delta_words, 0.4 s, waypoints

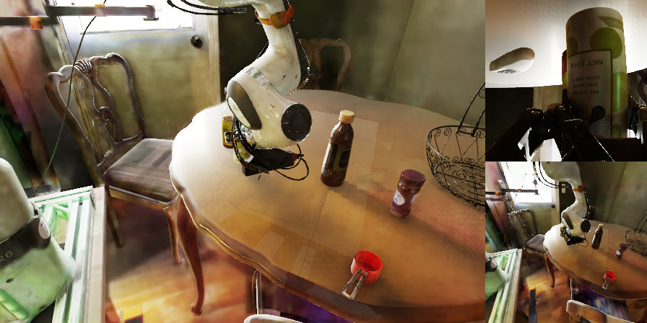R -1 392 737, -31 51 80, -94 -1 -35, 51. Camera 483, 1 55 84, 100 -1 0

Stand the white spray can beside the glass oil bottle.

R right 5 down 13 tipaway 1 cw 2 tipright 1 close 40
